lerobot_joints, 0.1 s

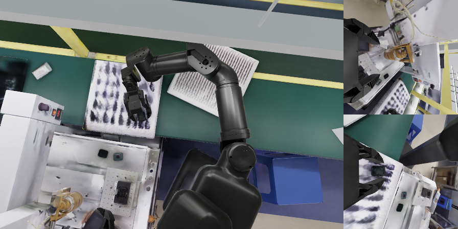R joints 88 -123 -67 -83 -29 -26 76, 388 -222 57, -37 43 -83, 76 65 0, 53. L joints 4 48 21 -154 127 62 79, 358 211 208, 79 -17 -60, -19 -98 2, 94. Camera 193 -147 1158, 7 -14 -99, -89 -45 0
{"right_j1.pos": 87.8, "right_j2.pos": -123.4, "right_j3.pos": -67.2, "right_j4.pos": -83.2, "right_j5.pos": -28.9, "right_j6.pos": -25.8, "right_j7.pos": 76.3, "right_grip.pos": 57, "left_j1.pos": 3.6, "left_j2.pos": 47.6, "left_j3.pos": 20.6, "left_j4.pos": -154.4, "left_j5.pos": 127.1, "left_j6.pos": 62.2, "left_j7.pos": 78.6, "left_grip.pos": 100}

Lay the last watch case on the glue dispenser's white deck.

{"right_j1.pos": 87.8, "right_j2.pos": -123.4, "right_j3.pos": -67.2, "right_j4.pos": -83.1, "right_j5.pos": -28.9, "right_j6.pos": -25.8, "right_j7.pos": 76.2, "right_grip.pos": 30, "left_j1.pos": 3.6, "left_j2.pos": 47.6, "left_j3.pos": 20.6, "left_j4.pos": -154.4, "left_j5.pos": 127.1, "left_j6.pos": 62.2, "left_j7.pos": 78.6, "left_grip.pos": 100}
